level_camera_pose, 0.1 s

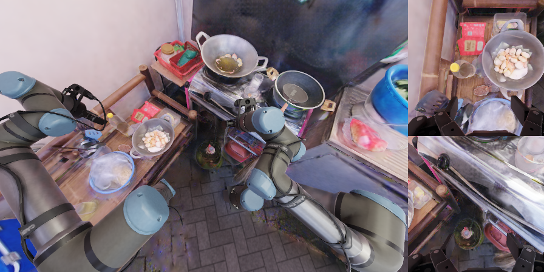R 187 573 317, -3 88 47, 100 -2 9, 88. L -504 592 333, 1 97 24, 88 11 -46, 87. Camera 984, 5 92 39, 100 -5 0
R547643329497588547600498509088 L374648333501597524588511454087

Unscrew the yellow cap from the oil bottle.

L364658347501599512570508429087
